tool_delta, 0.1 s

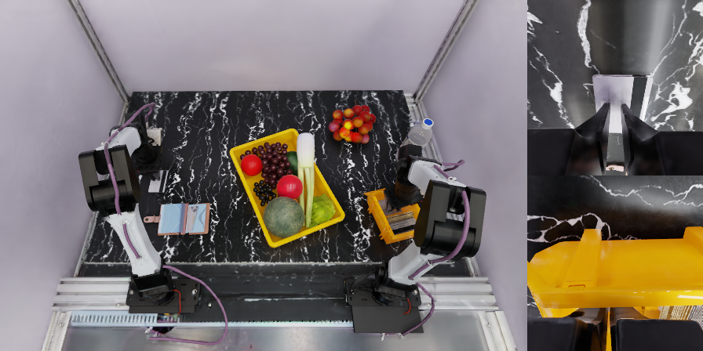R 395 939 425, 27 96 3, 24 -4 -97, 0. L -379 945 552, -1 98 19, 100 1 0, 11. Camera 963, -1 86 50, 100 1 0

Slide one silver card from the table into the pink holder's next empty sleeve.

R496505497500497499500 L483499487499497500515
